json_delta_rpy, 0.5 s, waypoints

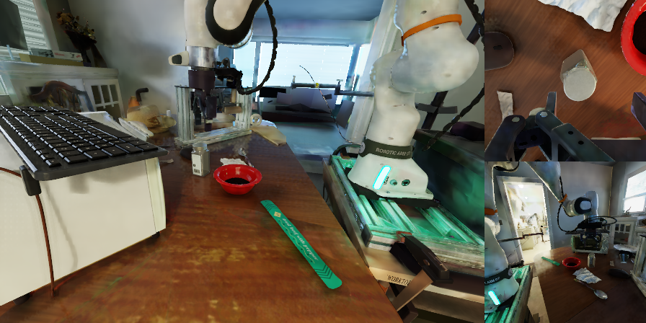R 553 86 166, 0 -1 -100, -73 68 -1, 77. Camera 296 646 322, 19 -89 -40, -97 -24 6

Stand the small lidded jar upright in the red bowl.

{"arm": {"position": {"x": 8.9, "y": -0.7, "z": -41.7}, "rotation": {"roll": 0.0, "pitch": 0.2, "yaw": 32.3}, "grip": 0.86}}
